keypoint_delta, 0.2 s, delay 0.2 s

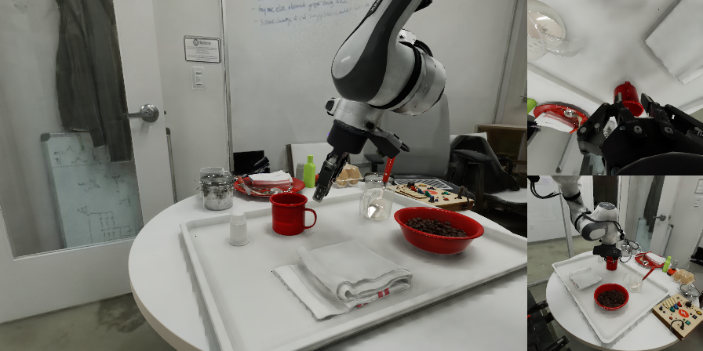R 127 202 612, -32 93 15, -45 -1 -89, 40. Camera 311, 0 25 97, 100 1 0

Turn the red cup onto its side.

R485547506499499497503500505
